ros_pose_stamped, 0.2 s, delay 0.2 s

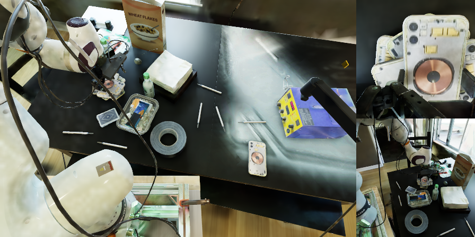R 553 126 38, 0 0 -100, -93 37 0, 76. Camera -10 -188 809, 44 -3 -90, 0 -100 4
pose: {position: {x: 0.5532, y: 0.1260, z: 0.0384}, orientation: {x: -0.560, y: 0.828, z: -0.002, w: 0.000}}
gripper: {position: 0.0759}

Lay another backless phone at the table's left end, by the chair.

pose: {position: {x: 0.5115, y: 0.1915, z: 0.0862}, orientation: {x: -0.584, y: 0.811, z: 0.001, w: -0.002}}
gripper: {position: 0.0357}
